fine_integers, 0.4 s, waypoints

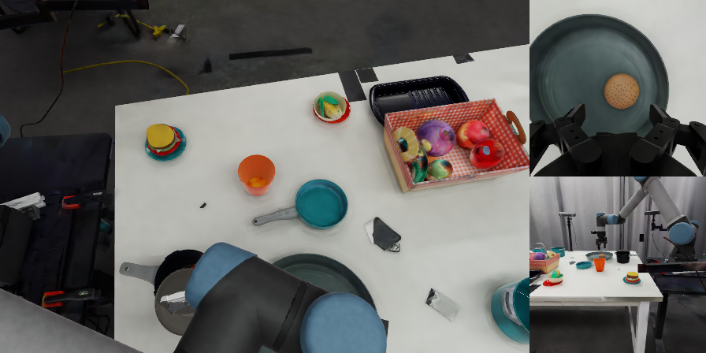R 623 -214 86, -1 0 -100, -34 -94 0, 85. Camera 553 -218 708, 3 45 -89, 100 -7 0
62296,-21416,8552,30939,-5432,-90,8478

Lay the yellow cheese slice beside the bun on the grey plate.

60025,-6280,10004,31397,-749,-97,8492
